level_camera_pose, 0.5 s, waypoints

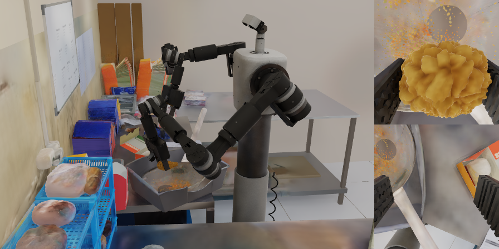R -99 581 1713, -26 95 -16, -51 0 86, 67. L -104 730 1482, 26 95 16, -53 1 85, 53. Camera 877, 0 34 94, 100 0 0
R475645678474595484449500586067 L474683621526595516447501585053

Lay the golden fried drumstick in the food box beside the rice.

R475645678474595484449500586065 L459666655527595517447500585039
